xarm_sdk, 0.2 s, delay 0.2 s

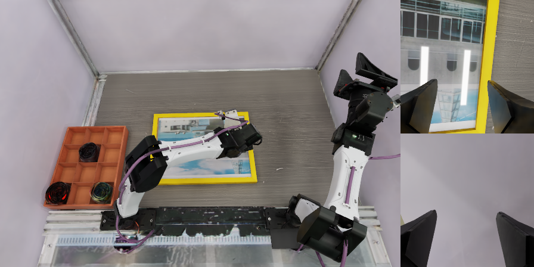R 349 -422 423, 93 -35 12, 16 8 -98, 71. L 266 -112 100, 66 -15 -73, 9 -96 28, 61. Camera -172 15 954, 50 2 -87, -1 -100 -2
right.set_servo_cartesian([349.2, -422.5, 423.0, -82.9, 7.4, -109.4])
right.set_gripper_position(685)
left.set_servo_cartesian([265.7, -111.6, 99.7, 159.4, -38.4, 18.3])
left.set_gripper_position(592)

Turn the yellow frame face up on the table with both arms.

right.set_gripper_position(675)
left.set_servo_cartesian([253.4, -110.3, 137.3, 154.2, -36.6, 17.2])
left.set_gripper_position(584)
